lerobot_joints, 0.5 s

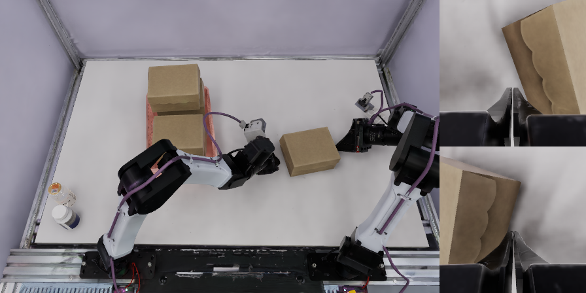R joints -27 119 73 -43 -56 -42, 364 -339 31, 38 74 -55, 44 -67 -60, 2. L joints -57 120 68 17 -15 -53, 309 -138 33, 64 -52 -56, -16 -81 57, 1. Camera -175 11 956, 50 2 -87, 1 -100 -2
{"right_j1.pos": -26.5, "right_j2.pos": 118.6, "right_j3.pos": 73.1, "right_j4.pos": -42.6, "right_j5.pos": -56.4, "right_j6.pos": -41.7, "right_grip.pos": 2, "left_j1.pos": -56.8, "left_j2.pos": 120.5, "left_j3.pos": 68.1, "left_j4.pos": 17.4, "left_j5.pos": -15.0, "left_j6.pos": -52.8, "left_grip.pos": 1}

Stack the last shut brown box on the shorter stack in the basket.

{"right_j1.pos": -26.5, "right_j2.pos": 118.6, "right_j3.pos": 72.9, "right_j4.pos": -42.6, "right_j5.pos": -56.4, "right_j6.pos": -41.7, "right_grip.pos": 2, "left_j1.pos": -56.5, "left_j2.pos": 122.0, "left_j3.pos": 70.1, "left_j4.pos": 17.0, "left_j5.pos": -15.6, "left_j6.pos": -54.5, "left_grip.pos": 2}
